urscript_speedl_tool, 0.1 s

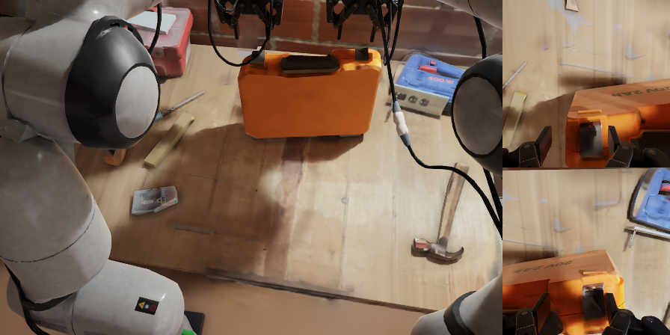R 180 620 710, -1 100 0, 98 1 -20, 66. L -44 617 729, 1 100 0, 99 -1 -16, 66. Camera 915, -7 85 53, 100 8 0

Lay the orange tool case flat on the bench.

speedl(in_tool([0.004, 0.009, 0.015, 0.02, 0.00, -0.10]), a=5) # right
rq_move(66) # right
speedl(in_tool([0.015, 0.015, 0.023, 0.00, 0.00, 0.00]), a=5) # left
rq_move(68) # left
